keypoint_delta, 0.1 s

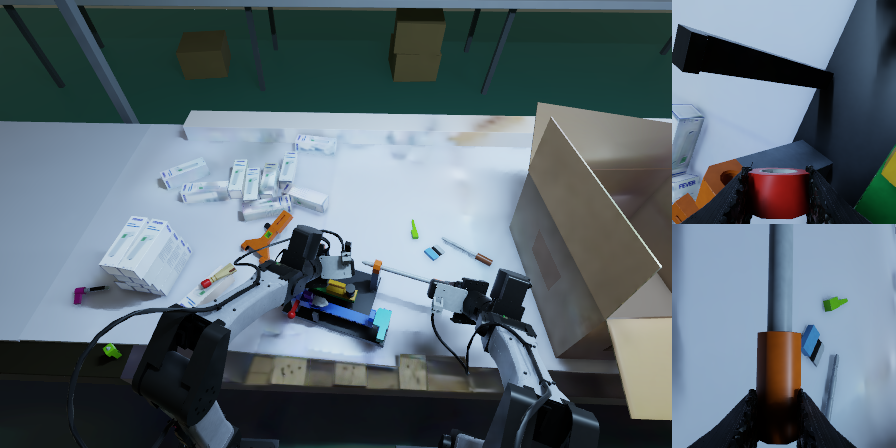R 269 755 402, -27 61 74, 23 -71 67, 20. L -32 755 480, 33 71 62, 10 63 -77, 28. Camera 872, -1 78 62, 100 1 0

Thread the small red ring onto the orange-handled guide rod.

R500500500504486513495514487 L509488506510472528515505484
